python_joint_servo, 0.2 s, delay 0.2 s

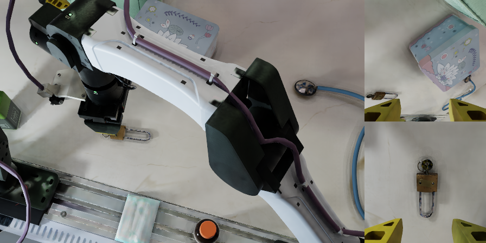R joints 70 136 128 -81 -1 -27, 156 132 92, -1 2 -100, 99 15 -1, 40. L joints 9 100 86 -73 33 -40, 338 263 171, 12 -53 -84, 73 -53 44, 39. Camera -92 -70 701, 40 11 -91, 28 -96 0
right.servo_j([1.230, 2.377, 2.234, -1.416, -0.009, -0.480])
right.gripper.move(0.040)
left.servo_j([0.149, 1.743, 1.494, -1.275, 0.582, -0.703])
left.gripper.move(0.039)

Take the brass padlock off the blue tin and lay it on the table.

finish()
